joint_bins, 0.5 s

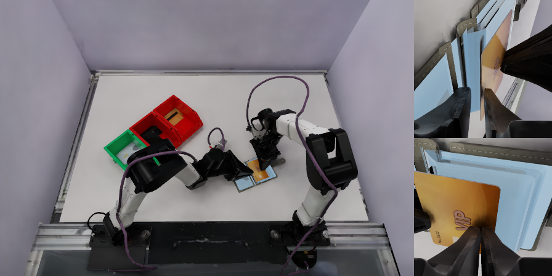R joints 16 103 65 -53 -11 -6, 249 -202 31, -8 18 -98, 36 -91 -20, 0. L joints -55 125 51 50 12 -86, 233 -150 18, 34 -85 -41, 17 -37 91, 13. Camera -166 12 948, 51 0 -86, 0 -100 0

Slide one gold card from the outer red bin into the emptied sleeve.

128 128 128 128 128 128 0 128 128 128 128 128 128 36
